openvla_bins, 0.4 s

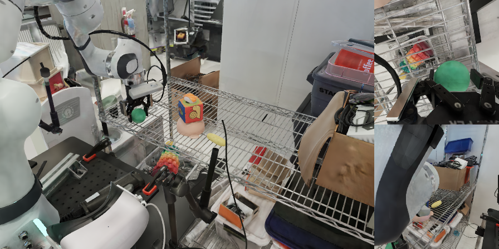R -211 -30 1177, 2 84 54, -78 35 -52, 75. Camera 655, 0 -83 -56

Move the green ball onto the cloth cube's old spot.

128 128 128 127 128 129 51
